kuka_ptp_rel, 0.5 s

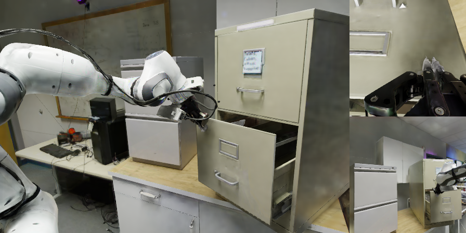R joints -30 -19 10 -125 0 142 4, 560 -201 396, 53 -24 -81, 39 92 -1, 0. Camera -176 -545 642, 81 53 -24, 53 -84 -5

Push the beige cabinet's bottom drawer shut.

PTP_REL {A1 -0.25, A2 11.76, A3 0.69, A4 13.02, A5 -3.65, A6 -1.52, A7 2.21}
GRIP(0.2)
